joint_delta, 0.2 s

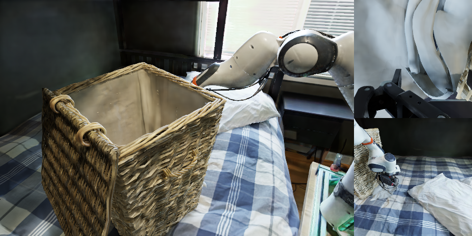R joints 1 41 4 -105 65 157 -60, 691 91 86, 33 44 -83, -14 90 42, 86. Camera 229 665 734, 49 -70 -52, -82 -58 1

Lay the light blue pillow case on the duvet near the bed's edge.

R502500499500500500500496
